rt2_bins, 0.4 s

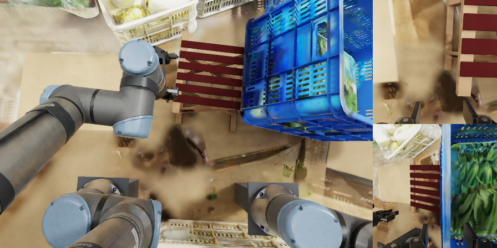R 473 -404 681, 3 54 -84, -6 -84 -54, 48. L 343 105 379, 0 -2 -100, -5 -100 2, 55. Camera 146 12 1113, 15 0 -99, 3 -100 1

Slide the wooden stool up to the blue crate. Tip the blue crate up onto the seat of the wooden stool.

1 128 128 128 128 128 128 116 128 128 128 128 128 128 96
